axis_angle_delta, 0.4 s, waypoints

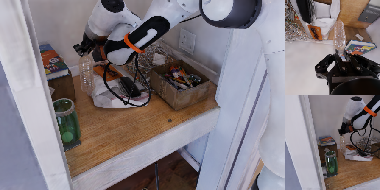R 812 134 266, 66 5 -75, -11 99 -3, 27. Camera -81 509 756, 64 -48 -60, -60 -80 0

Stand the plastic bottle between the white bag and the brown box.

position: 11.3 0.4 -1.9; rotation: 0.29 -0.05 0.96 5.1; gripper: 0.0
